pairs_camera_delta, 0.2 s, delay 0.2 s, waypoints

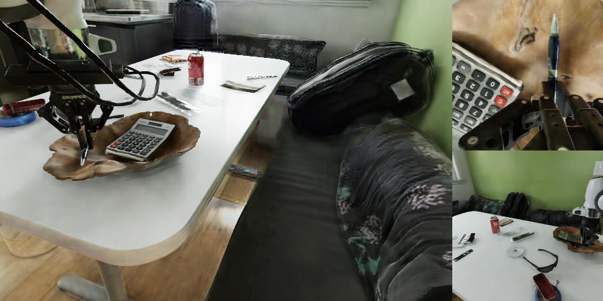R -287 -16 542, -4 87 48, -96 10 -25, 12. Camera 328, 4 -86 -51

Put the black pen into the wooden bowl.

position x=+2 y=+4 z=+9 rotation rx=+0.3 ry=-0.1 rz=-0.1 grip=+10
